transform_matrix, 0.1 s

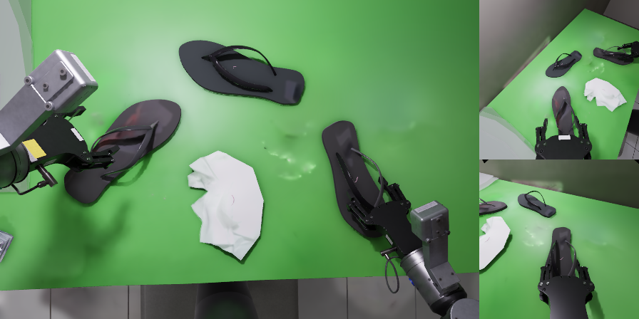R 255 -269 37, 72 27 -64, 35 -94 0, 59. L 357 199 151, 28 -36 -89, -79 -61 0, 69. Camera 302 32 689, 2 -9 -100, -1 -100 9
right matrix: 0.602 0.350 0.718 0.255 0.223 -0.937 0.269 -0.269 0.767 -0.002 -0.642 0.037; gripper: 0.059
left matrix: 0.543 -0.791 0.282 0.357 -0.704 -0.612 -0.361 0.199 0.459 -0.003 -0.889 0.151; gripper: 0.069

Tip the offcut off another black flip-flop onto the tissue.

right matrix: 0.599 0.361 0.715 0.256 0.231 -0.933 0.278 -0.266 0.767 -0.002 -0.642 0.049; gripper: 0.019
left matrix: 0.543 -0.791 0.282 0.357 -0.704 -0.611 -0.362 0.199 0.459 -0.002 -0.889 0.151; gripper: 0.070
